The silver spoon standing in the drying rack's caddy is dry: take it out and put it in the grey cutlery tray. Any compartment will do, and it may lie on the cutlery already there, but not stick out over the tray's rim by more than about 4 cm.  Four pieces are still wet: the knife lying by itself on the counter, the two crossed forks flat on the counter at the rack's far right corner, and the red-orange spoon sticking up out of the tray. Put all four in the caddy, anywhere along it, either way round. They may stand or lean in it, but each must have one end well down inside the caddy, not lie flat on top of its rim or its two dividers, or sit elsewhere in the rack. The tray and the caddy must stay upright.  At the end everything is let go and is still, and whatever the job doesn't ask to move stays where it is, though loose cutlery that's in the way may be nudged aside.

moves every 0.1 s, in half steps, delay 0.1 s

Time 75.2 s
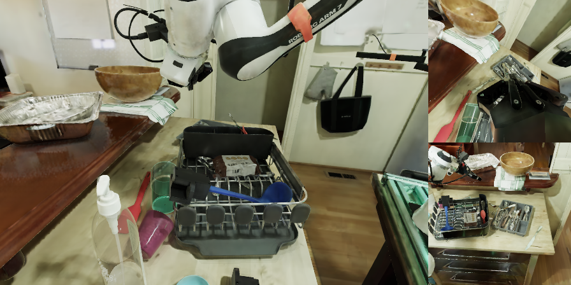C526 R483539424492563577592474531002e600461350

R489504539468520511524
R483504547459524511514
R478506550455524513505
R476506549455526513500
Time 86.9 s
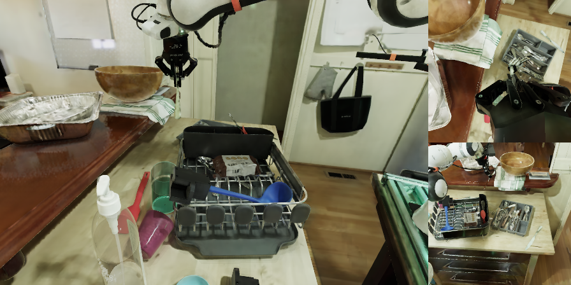C526 R471541440497592539599499510009e586478371

R568482448541478486492
R566482450539480487492
R561484461527486492492
R558484467521490495492
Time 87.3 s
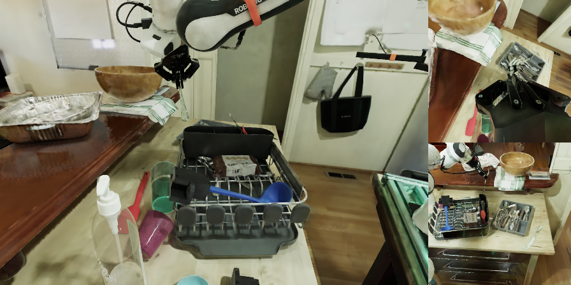C526 R474541432498581558596486522009e590471361

R554482477520490497492
R552480483518492498492
R548482481517492499492
R543484486510496501492
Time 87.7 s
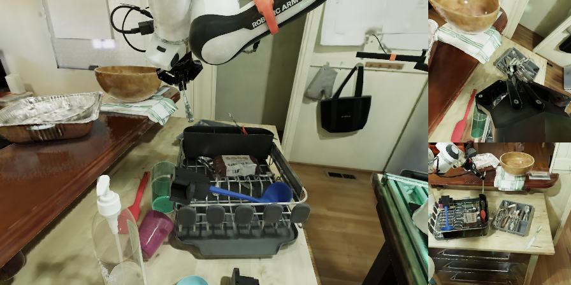C526 R477540428498574567594478527009e593467356

R542484487509496503492
R541482489510496501492
R539482487511496502492
R539482485511494502492
